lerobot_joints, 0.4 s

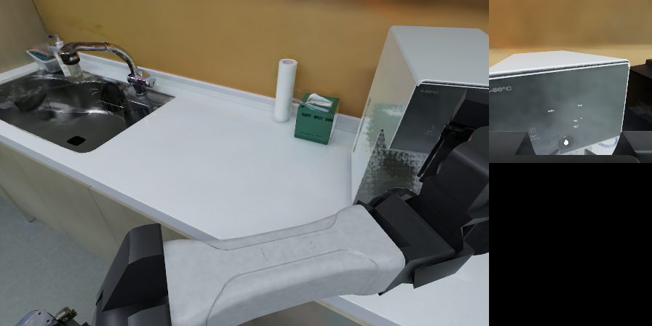R joints -44 115 109 9 -37 3, 499 -339 285, 99 -12 4, -11 -99 -2, 29. Camera 70 -210 544, 67 36 -65, 47 -88 0
{"j1.pos": -44.2, "j2.pos": 115.4, "j3.pos": 109.5, "j4.pos": 9.0, "j5.pos": -37.5, "j6.pos": 2.7, "grip.pos": 40}

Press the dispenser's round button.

{"j1.pos": -43.4, "j2.pos": 117.1, "j3.pos": 111.8, "j4.pos": 8.6, "j5.pos": -36.8, "j6.pos": 2.6, "grip.pos": 0}
